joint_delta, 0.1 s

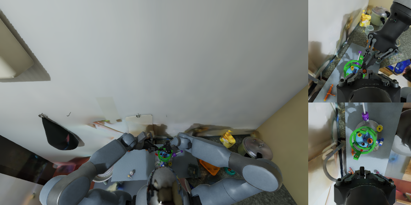R joints -70 -59 60 127 -88 20 34, 342 -40 379, 22 39 -89, -97 -4 -25, 14. L joints 65 67 -47 -125 -128 14 37, 337 -4 414, 13 -64 -76, -93 -35 14, 13. Camera -41 38 1313, 70 -3 -72, -5 -100 -1

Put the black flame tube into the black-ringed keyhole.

R500500500499500500501486 L501500499501500501500487
